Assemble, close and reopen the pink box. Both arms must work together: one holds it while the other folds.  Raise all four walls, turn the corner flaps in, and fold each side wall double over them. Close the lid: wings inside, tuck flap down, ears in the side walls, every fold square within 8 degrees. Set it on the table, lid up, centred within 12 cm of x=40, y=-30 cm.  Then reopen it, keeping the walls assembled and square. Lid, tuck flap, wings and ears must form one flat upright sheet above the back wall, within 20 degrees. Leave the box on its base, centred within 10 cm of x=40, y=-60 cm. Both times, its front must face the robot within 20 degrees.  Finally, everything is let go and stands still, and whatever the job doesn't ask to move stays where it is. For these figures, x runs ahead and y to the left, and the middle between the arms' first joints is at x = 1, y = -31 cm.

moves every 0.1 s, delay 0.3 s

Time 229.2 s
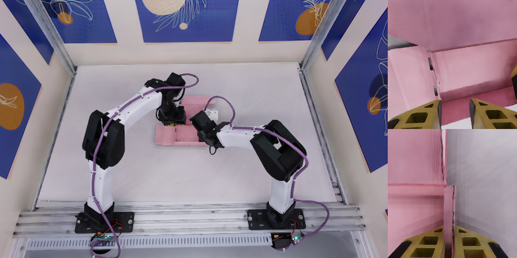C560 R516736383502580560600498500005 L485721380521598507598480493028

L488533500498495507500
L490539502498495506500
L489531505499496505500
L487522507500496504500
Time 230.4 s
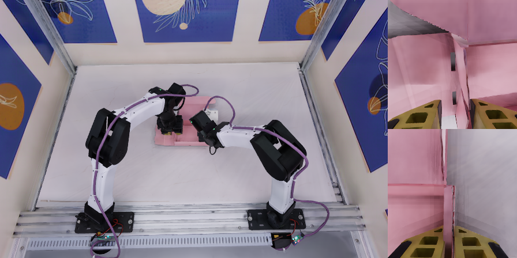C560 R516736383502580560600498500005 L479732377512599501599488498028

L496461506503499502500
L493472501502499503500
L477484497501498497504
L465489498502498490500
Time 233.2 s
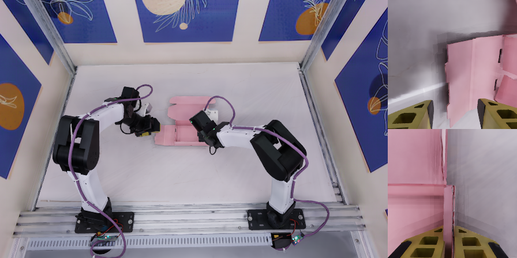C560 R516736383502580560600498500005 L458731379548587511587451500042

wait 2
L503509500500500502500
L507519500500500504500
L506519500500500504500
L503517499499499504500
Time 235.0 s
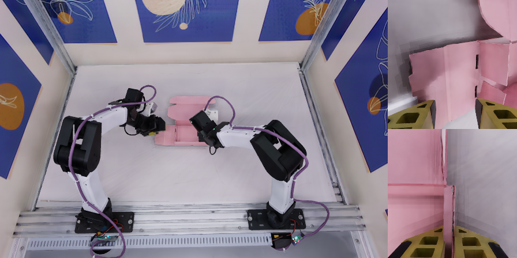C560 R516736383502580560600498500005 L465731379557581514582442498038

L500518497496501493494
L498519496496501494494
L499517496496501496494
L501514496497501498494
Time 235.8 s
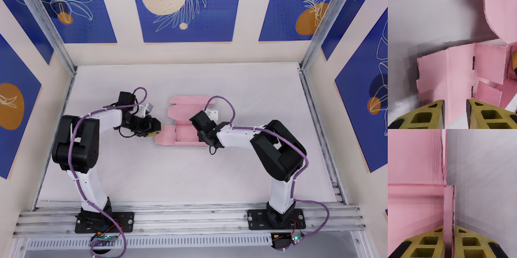C560 R516736383502580560600498500005 L464731380568572515572431500021

L500508497498501500495
L500503499499501500495
hold
hold
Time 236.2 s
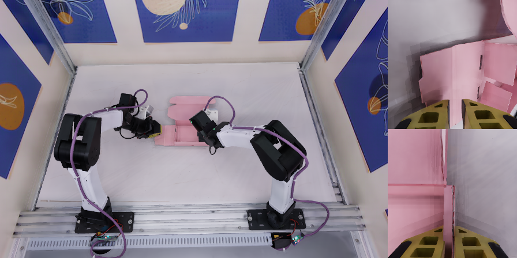C560 R516736383502580560600498500005 L465734379568572513572431501013

hold
hold
L493492499500499500514
L487486498500499500514
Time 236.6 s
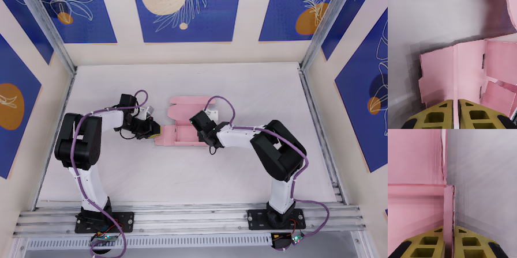C560 R516736383502580560600498500005 L465735379569572512572431500007

L483481497500499500508
L485478496
L488476498501501500523
L491476501502502500523
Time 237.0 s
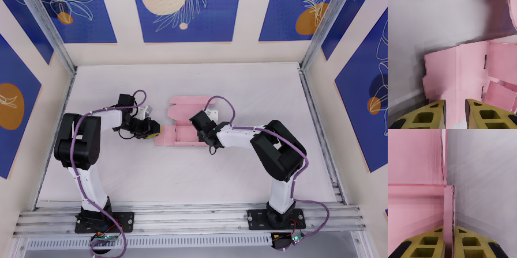C560 R516736383502580560600498500005 L462735379569572513572431501020

L491478503503501500512
L491480502
L492482501
L493481502
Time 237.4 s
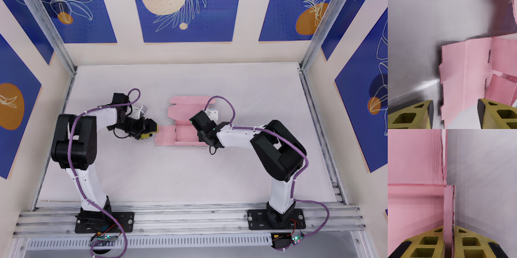C560 R516736383502580560600498500005 L458733379568572512572431502042

R501500500500500503495 L496481502
R501500500500500505495 L498483501
R500501500500500508495 L499484500
R501503499499500510495 L500484501
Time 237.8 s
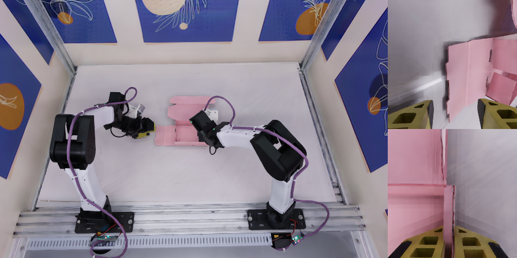C560 R516736383502580560600498500005 L456732379568572512573431502042

R501505498499499511495 L500484501
R499505497499499511495 L500484502
R497503498499499509495 L500485502
R495503499499499507495 L500489502
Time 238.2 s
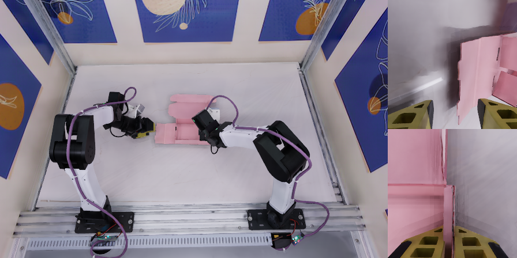C560 R517735384498579561600503499005 L455732379568572512573431501042

R495503499500499506495 L500495500
R497503498499499505495
R498504498499500504495
R499503499
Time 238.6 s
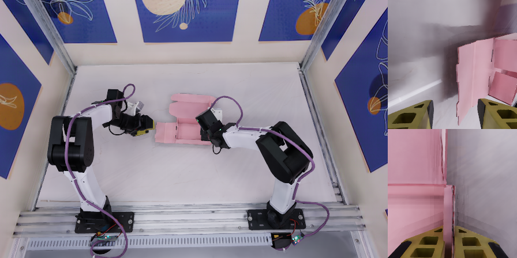C560 R517735383494579560600508500005 L455728380568572513572431500042

R499502499
hold
hold
hold
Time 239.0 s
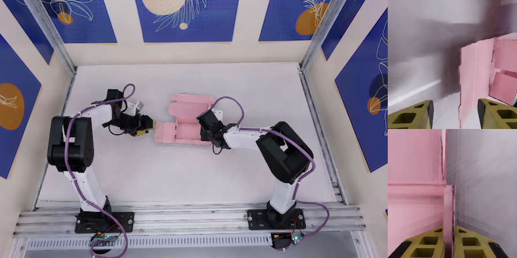C560 R516736383491579560599511500005 L455728380568572513572431500042

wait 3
L510505500
L518509500
L518509499
L521509499
L520509498
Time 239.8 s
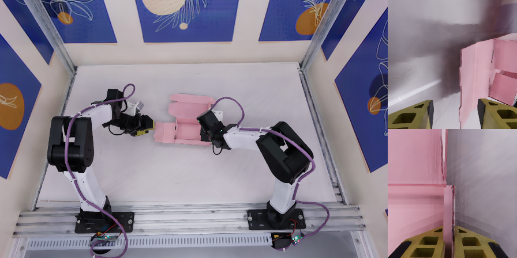C560 R516736383490580560599512500005 L456728380569572513572431500042

L515509498
L514509498
L513509499
L514509499
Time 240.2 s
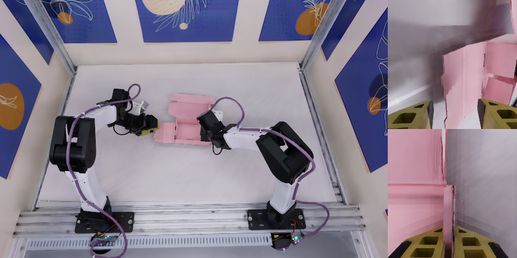C560 R516736383490580560599512500005 L461728380570571513571430499042

L511510498
L507507499499499503495
L504505499499499503495
L501505499500499503494
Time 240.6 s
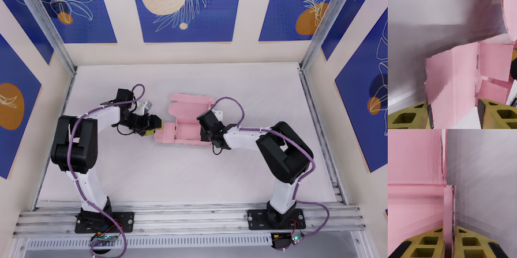C560 R516736383490580560599512500005 L465727380570570512571429499042

L500506499500499503494
L498506499500499503494
L497506499500499503494
L498506499500499503494
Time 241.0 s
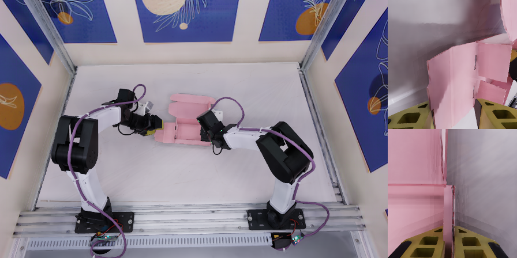C560 R516736383490580560599512500005 L465727380570570512571429500036

L499506498500500503494
L499506498500500503494
L499506498500500503494
L499506498500500503494
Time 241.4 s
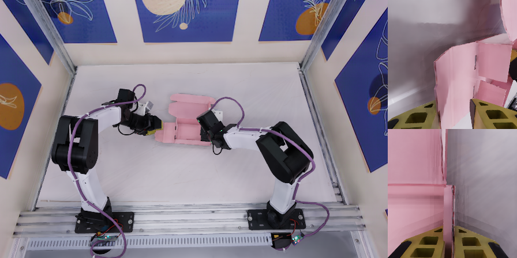C560 R516736383490580560599512500005 L465727380570570512571429500027

L499506498499500503494
L499505498499500502494
L499505498499500502494
L500504498499500501495
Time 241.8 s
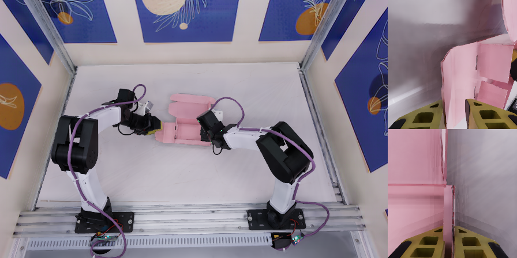C560 R516736383490580560599512500005 L465728380570571513571430500019

L500503498499500501495
L501503498
L501502498
L501502498
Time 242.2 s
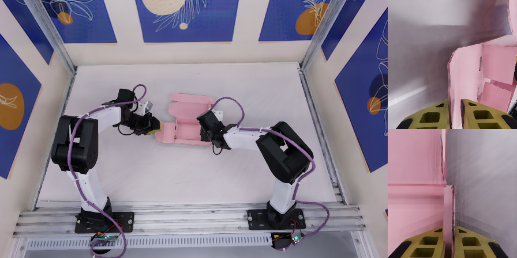C560 R516736383490580560599512500005 L464728380568572513572431500011

L501501499
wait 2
L501501499500500500495
L501501500500500500495
hold
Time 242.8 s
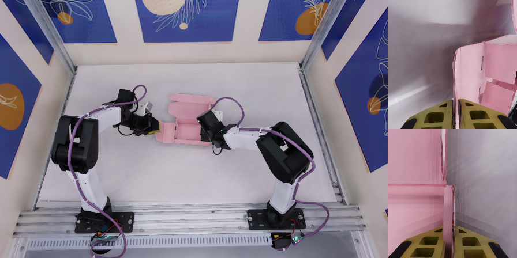C560 R516736383490580560599512500005 L464729380568572513573431501007

hold
hold
hold
hold
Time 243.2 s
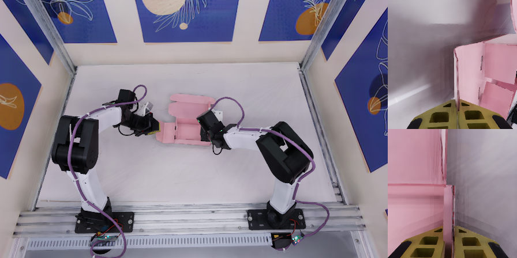C560 R516736383490580560599512500005 L465729380568572513573431500001

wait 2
R501500500500500498495 L502496500500500508500
R500500500500500497495 L503491500500500516500
R500500500500500496495 L506486501500500523500
R498499501501500495495 L507478502501500526500
R496498503501500496495 L508477501501499527500
R493498503501499497495 L507479500501499528500
R490498503500498497495 L507483499501498529500
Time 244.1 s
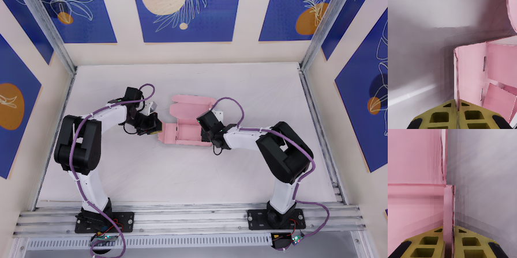C560 R518737383494580560600509499005 L467729380556582512582443500001

R489499503500498497495 L508488498500498530500
R490501502499498497495 L507497498499498530500
R491505501498498497495 L504502497498498528500
R489506500498498498495 L499503497498497525500
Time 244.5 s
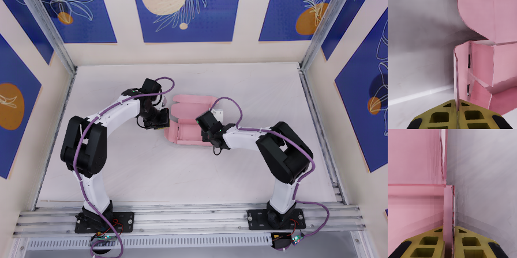C560 R519735383498579561600504498005 L473722380534593514594466498001

R488505501498497499495 L496502497498498522500
R487504501499497499495 L495501497498498519500
R487503502 L495501498498498517500
R489503501 L496501497498498516500
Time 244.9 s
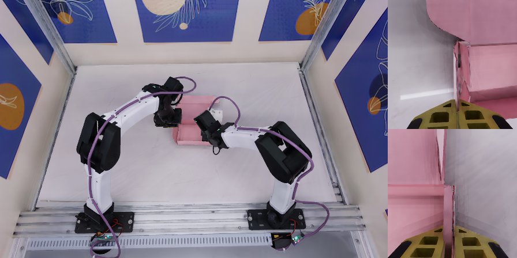C560 R519735383502579561600500497005 L479722380513598514599487498001

R494502500499499499495 L498501497498499516500
R496501499 L497501497498499513500
R497501499 L495500497499499510500
R499501499 L494498496499500507500
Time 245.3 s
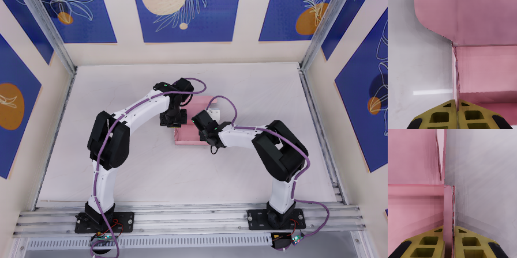C560 R517736384502579561600499498005 L481723381500599514600500499001

L494497497499500505500
L495497498499500504500
L495497499499500504500
L496498498499501504500
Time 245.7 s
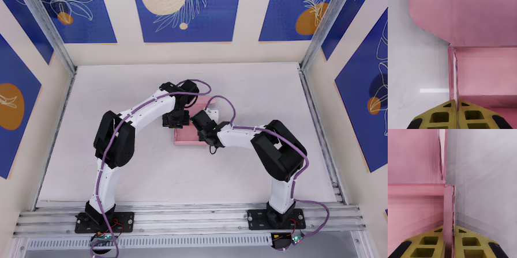C560 R516736383501580560600499499005 L481724380493599514600507500001

R502502499 L497499498499501503500
R502502499 L497501498
R502502499 L498501498
R502501500
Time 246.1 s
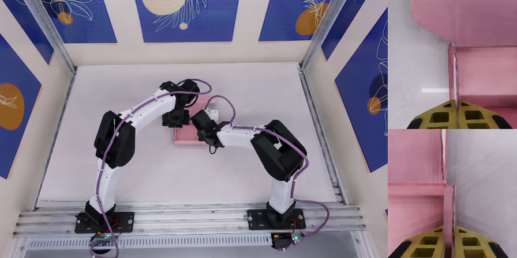C560 R516736384501580560600499499005 L480723380491599514600509500001

R502501500
hold
hold
hold
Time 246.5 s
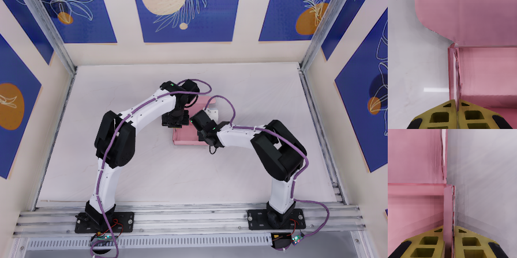C560 R516736383501580560600499499005 L480723380490599514599510500001

L500501499499500500518
L500500499499500500518
L501500500500500500512
L502499504
L502499505502498498500
L502499505502498498500
L500492505502498495500
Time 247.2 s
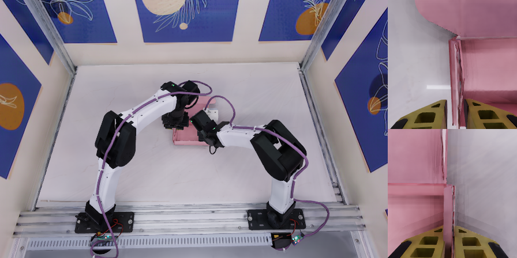C560 R516736383502580560600498500005 L479723379488599511599512498018

L499485505502499492500
L498478504502499489500
L496471504502499487500
L489472505503498484509
L486478503503499483509
L485486502502500483505
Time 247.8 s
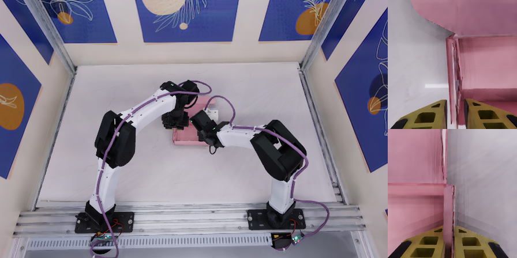C560 R516736383502580560600498500005 L479723378491599510600509498018

L494490504503501486500
L498491506504501487511
L500490505505501487511
L497488504504500487506
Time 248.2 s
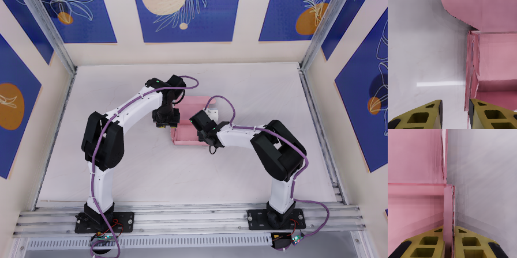C560 R516736383502580560600498500005 L473719378501600508600499500026

L495486506505500486500
L495486507505500486500
L496487506505500488500
L499487505505501490500
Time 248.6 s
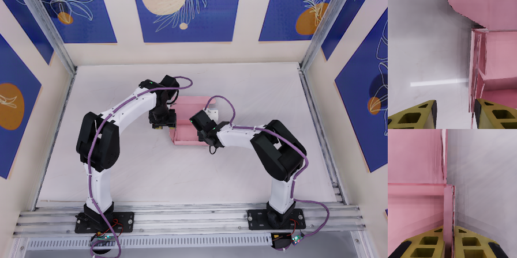C560 R516736383502580560600498500005 L471720378508599507600492500036

L502487505506501492500
L503487504506501493500
L503487504505500493500
L502487505505500494500
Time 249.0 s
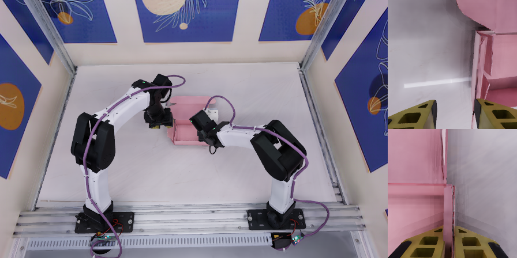C560 R516736383502580560600498500005 L469720378514599506599486501036

L502487504505500494500
L501488504505500495500
L501492503503500497500
L501498502
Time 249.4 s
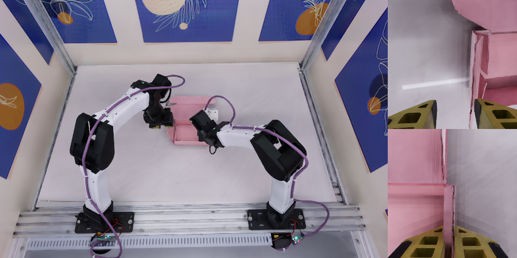C560 R516736383502580560600498500005 L470720378516598507599484500036

L500502501
L500502501
L499503500
L499503500
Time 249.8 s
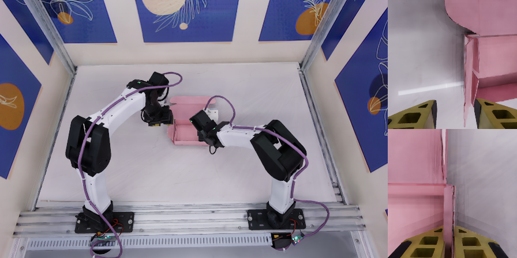C560 R516736383502580560600498500005 L470716379520597511598480499036

L500503500
L499503500
L499502500
L500502500
L500502500
L494499501499499497500
L489497501499499494500
L482500501498500492500
L479502499498501490500
L488498498500502492500
L498492498502503494500
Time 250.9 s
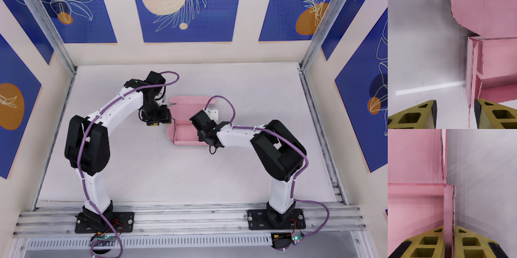C560 R516736383502580560600498500005 L467717380522597510597478501036

L507493499504504495500
L508499499504503496500
L507505498503502497500
L507508499503502498500
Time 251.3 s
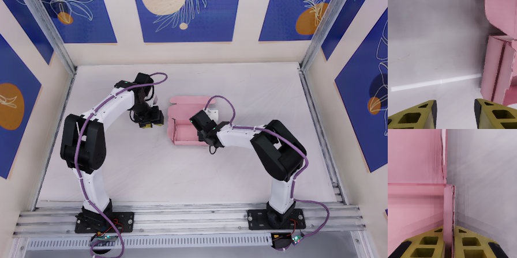C560 R516736383502580560600498499005 L461720380527596507596473503036

L514502500503502498500
L521498500503502498500
L527494500502501498500
L532492499
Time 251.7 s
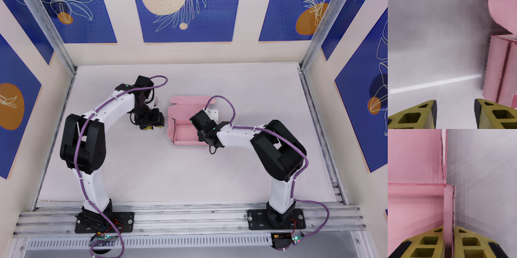C560 R516736383502580560600498500005 L462723380528596507596472502036

L533496501501499499506
L533501504501498499506
L530511503
L528517504499498500500
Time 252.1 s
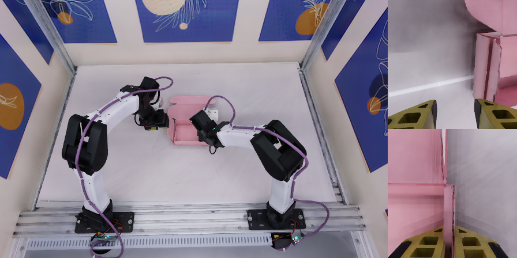C560 R516736383502580560600498500005 L468723379529595508596471499038

L523515505500498500496
L518511506
L515508507501498500494
L514507506501499500494
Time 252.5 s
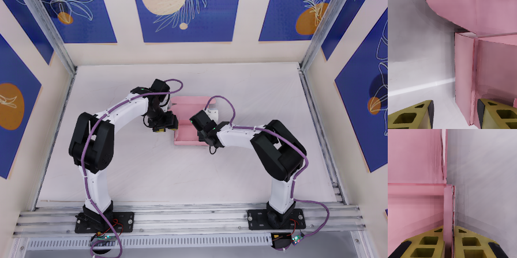C560 R516736383502580560600498500005 L475726378530595506595470499041

L513508505500499505494
L512507504500499509500
L511505504501499513495
L506505500500499516500
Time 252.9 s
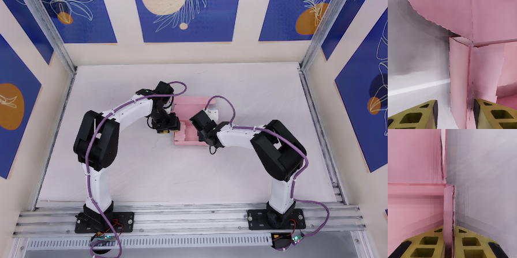C560 R516736383502580560600498500005 L478730379530595505595470500034

L499508496499498519494
L495510495498497520500
L494511494498497520494
L494511494498498520500
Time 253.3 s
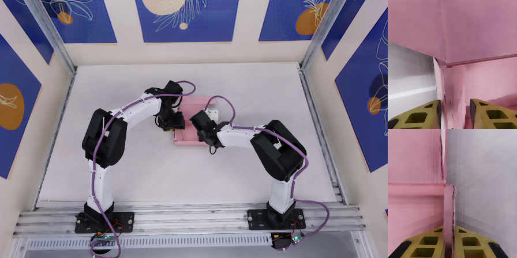C560 R516736383502580560600498499005 L482731381523597508597477497028

L494509493498498514494
R498500500 L493507493498499508494
R498499500 L493505493498498504494
R498499500 L493505493498499502494
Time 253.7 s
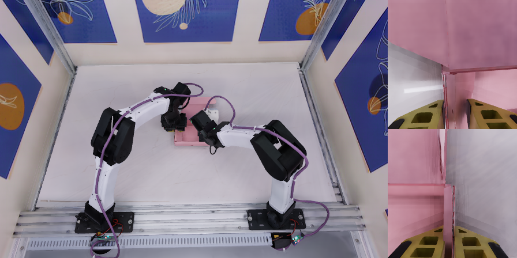C560 R516736383503580560600497499005 L482734382508599507600492498021

L495505493498499502495
R498499501 L496503494
L498499497
L498499497
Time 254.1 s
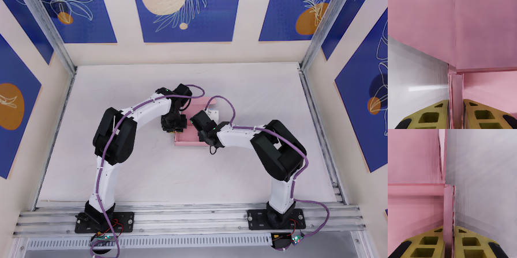C560 R517736383503580560600497499005 L481735381505600506600495498013

L497499497
L498499497
L498499497
L499499498
L499499498
L500498499
L500498499
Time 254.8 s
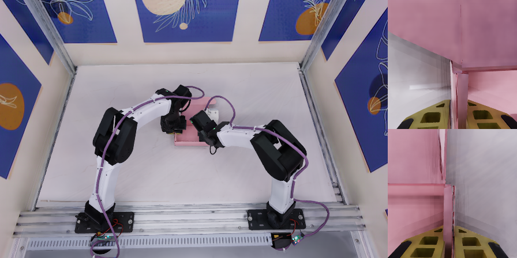C560 R516736383502580560600498499005 L480736380504600505600496498011

L501497500
L500497500
L500497501
L500497501501500502500
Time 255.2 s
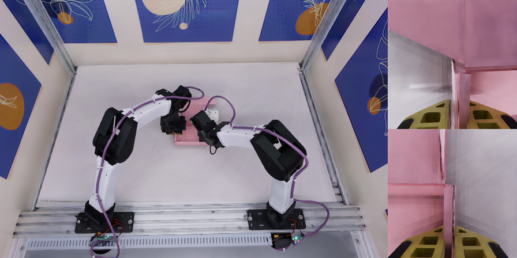C560 R516736383502580560600498499005 L480736380504600505600496499011

L500497501501500503495
L500497501501500504495
L500497501501500503494
L501497501500501503495
